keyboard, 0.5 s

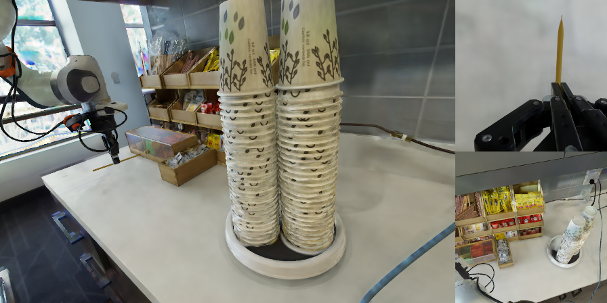R -437 291 728, 0 100 1, -63 -1 78, 5. Camera 341, -4 38 92, 99 11 0

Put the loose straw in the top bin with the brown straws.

> d27 r98 s5 i7 q16 l16 z15
